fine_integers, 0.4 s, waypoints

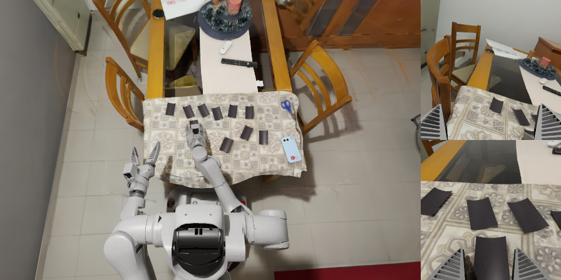R 538 69 25, 75 15 -64, 17 -98 -4, 65. L 355 272 234, 94 1 -34, 12 -94 32, 119. Camera 23 -36 1333, 31 1 -95, 0 -100 -1
53832,6926,2483,-27482,-2125,-12738,6450,35525,27179,23395,23882,4268,16824,11857

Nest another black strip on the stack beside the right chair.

54489,6862,1654,-27472,-2097,-12752,3584,35525,27179,23395,23882,4268,16824,11857
